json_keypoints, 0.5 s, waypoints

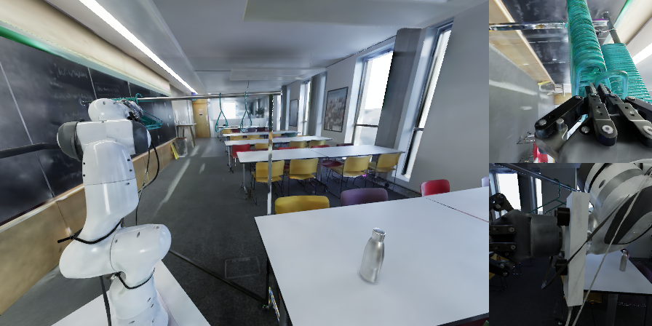R 778 -244 667, 99 -10 7, -8 -5 100, 8. Camera -514 35 732, 65 -70 -28, -74 -67 -3
{"arm": {"points": [658.5, -231.8, 658.7, 778.7, -243.0, 653.3, 776.5, -244.5, 681.5]}}

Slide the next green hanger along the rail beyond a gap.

{"arm": {"points": [493.4, -325.7, 670.0, 613.2, -337.3, 668.3, 611.7, -338.4, 688.2]}}
